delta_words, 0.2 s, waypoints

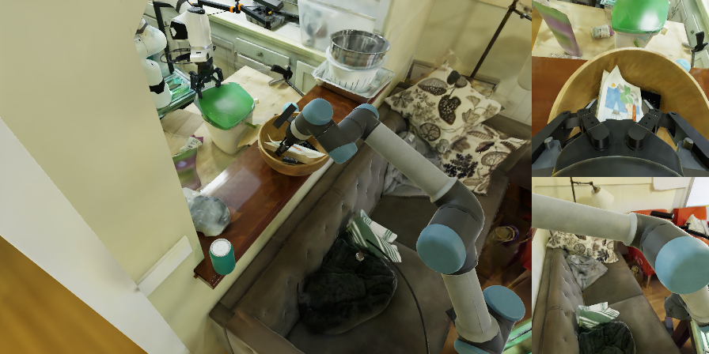R 66 861 845, -29 87 40, 61 -16 78, 85. Camera 1726, 0 78 63, 100 0 0

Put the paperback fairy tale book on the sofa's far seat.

R right 2 up 12 away 6 tipaway 5 ccw 2 tipright 4 close 15
